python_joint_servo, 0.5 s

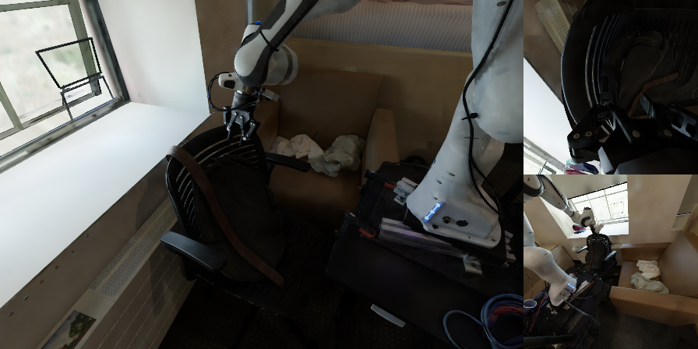R joints 12 22 -2 -121 25 152 -100, 610 130 135, 16 22 -96, -99 7 -15, 49. Camera 124 689 588, 43 -64 -64, -82 -57 1
arm.servo_j([0.214, 0.391, -0.032, -2.110, 0.443, 2.657, -1.739])
arm.gripper.move(0.049)

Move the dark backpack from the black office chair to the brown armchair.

arm.servo_j([0.186, 0.529, -0.003, -1.973, 0.466, 2.664, -1.779])
arm.gripper.move(0.050)
